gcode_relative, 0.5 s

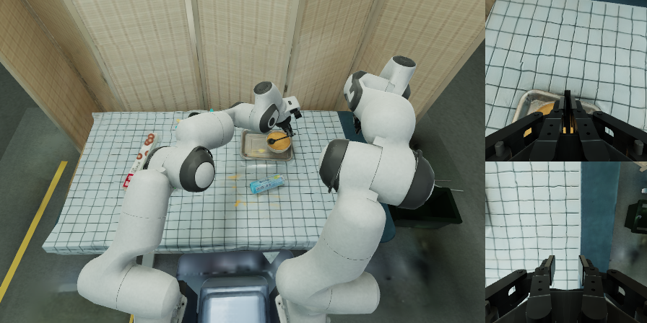R 587 -527 240, 0 0 -100, 3 -100 0, 30. L 664 -260 126, 8 -45 -89, -98 -21 2, 5. Camera -110 -26 1099, 54 -1 -84, -1 -100 1

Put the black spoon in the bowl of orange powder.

T1 G91 G1 X0.0 Y0.0 Z0.0 A0.0 B0.0 C0.0 S30.4
T2 G91 G1 X1.4 Y-1.6 Z-33.0 A0.0 B0.1 C0.0 S0.4
